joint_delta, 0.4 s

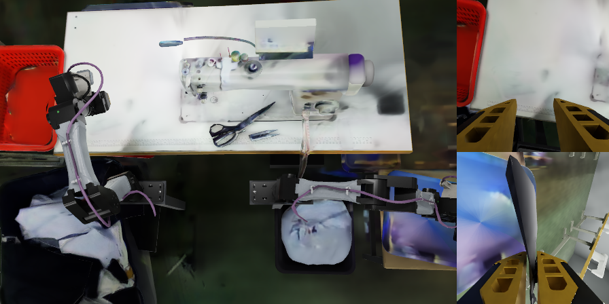R joints -96 149 95 8 3 -87, -69 -848 232, -12 -68 -73, -13 -71 69, 9. L joints 19 69 67 -61 5 8, 269 327 519, 45 7 -89, 17 -99 1, 43. Camera -122 -200 1679, 19 9 -98, 1 -100 -9

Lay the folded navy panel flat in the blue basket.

R497557437603500497491 L500500500500500500499
